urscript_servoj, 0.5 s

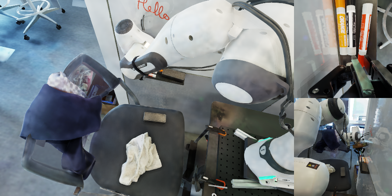R joints 2 48 -26 -92 3 141 -18, 648 -294 151, -2 -29 -96, 0 96 -29, 20. Camera 415 260 843, 16 -48 -86, -95 -32 0
servoj([0.0264, 0.8304, -0.4556, -1.6140, 0.0487, 2.4691, -0.3122])
rq_move(198)

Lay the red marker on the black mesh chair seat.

servoj([0.0050, 0.8573, -0.4322, -1.6000, 0.0729, 2.4995, -0.3137])
rq_move(197)
